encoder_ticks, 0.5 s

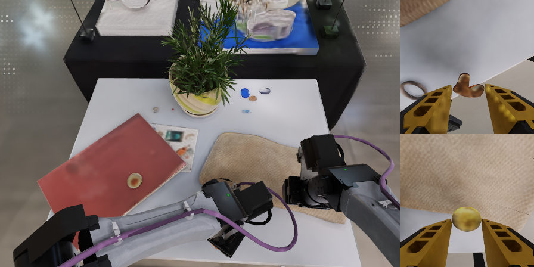R joints 9 80 47 -44 2 11, 263 -225 72, 22 -1 -97, -5 -100 0, 45. L joints -60 105 71 -57 0 -25, 160 -17 60, 0 1 -100, -57 -82 -1, 53. Camera 47 -6 728, 51 6 -86, 6 -100 -4
2152,2961,2584,1546,2076,2179,45,1366,3237,2851,1403,2046,1763,53

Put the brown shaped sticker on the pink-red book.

2191,2973,2592,1556,2081,2200,34,1474,3171,2788,1400,2052,1867,46
